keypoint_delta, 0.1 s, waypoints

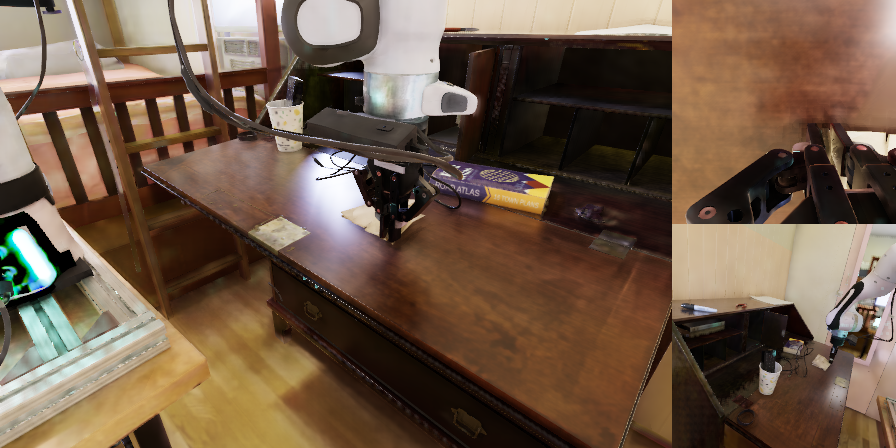R 75 271 475, 0 100 -1, -70 0 71, 9. Camera 284, -1 48 88, 100 2 0

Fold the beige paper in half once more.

R502498503494500507507500494
